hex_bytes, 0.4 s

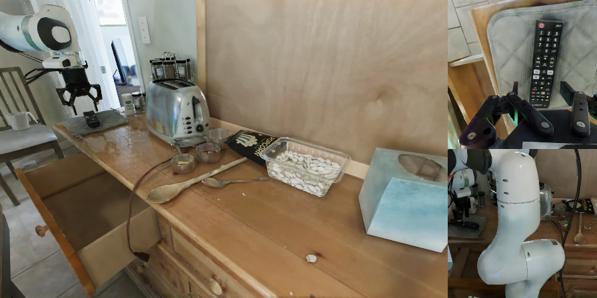R -547 277 822, -2 100 0, 78 2 62, 69. Camera 339, -1 48 88, 100 1 0

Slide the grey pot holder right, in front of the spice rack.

80C8268018057F5830372
